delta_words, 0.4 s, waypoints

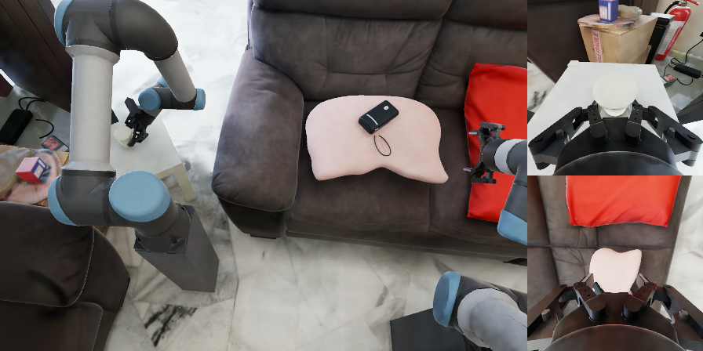R 530 718 465, 5 80 60, -7 61 -79, 85. L -557 1102 784, -66 62 -42, -53 0 85, 52. Camera 1492, -1 88 48, 100 1 0

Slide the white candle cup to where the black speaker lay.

R open 1 L right 4 down 5 away 87 tipaway 0 close 40
